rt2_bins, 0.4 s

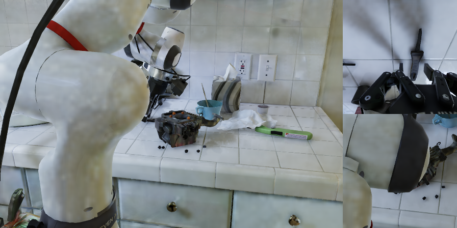R 668 167 15, -5 34 -94, -99 -13 0, 51. Camera -369 -282 429, 89 30 -34, 32 -95 0

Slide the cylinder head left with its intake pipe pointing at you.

0 124 127 161 127 128 130 108
